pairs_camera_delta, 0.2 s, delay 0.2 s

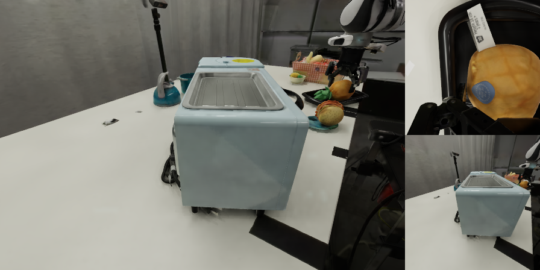R 575 -189 828, 4 86 51, 40 46 -79, 87. Camera 317, -3 -86 -51

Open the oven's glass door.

position x=-7 y=-92 z=-59 rotation rx=-0.5 ry=+0.1 rz=-0.1 grip=-4
